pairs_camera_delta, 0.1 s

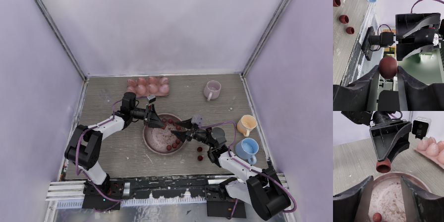R 43 78 847, -91 -40 13, 41 -78 46, 47. L -24 66 878, 98 18 4, 11 -40 -91, 30. Camera 1002, 0 -50 -86

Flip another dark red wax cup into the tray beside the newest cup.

R: position x=+31 y=+15 z=+26 rotation rx=-10.1 ry=+10.9 rz=-4.1 grip=+1 | L: position x=-11 y=+24 z=+11 rotation rx=+11.7 ry=-0.6 rz=+11.8 grip=-7
